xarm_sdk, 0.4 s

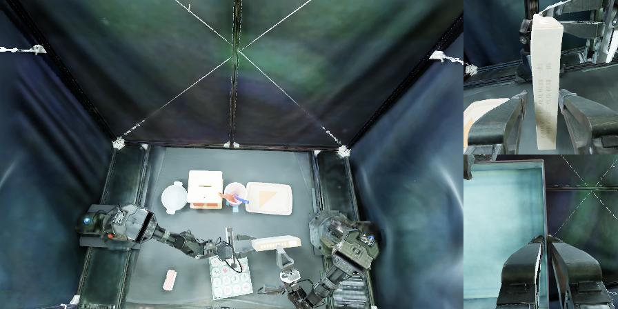R -89 -190 217, 87 44 20, -21 -1 98, 2. L -73 -109 149, 14 -99 2, -97 -14 -21, 32. Camera -209 -6 1229, 44 0 -90, 3 -100 2
right.set_servo_cartesian([-89.4, -190.1, 217.2, 78.7, 4.8, 116.0])
right.set_gripper_position(24)
left.set_servo_cartesian([-72.7, -108.8, 148.7, -83.6, -77.7, -178.3])
left.set_gripper_position(440)

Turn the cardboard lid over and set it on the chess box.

right.set_servo_cartesian([-89.3, -190.3, 216.9, 78.6, 4.8, 116.0])
right.set_gripper_position(0)
left.set_servo_cartesian([-73.8, -108.7, 142.4, -86.1, -77.7, -176.1])
left.set_gripper_position(125)
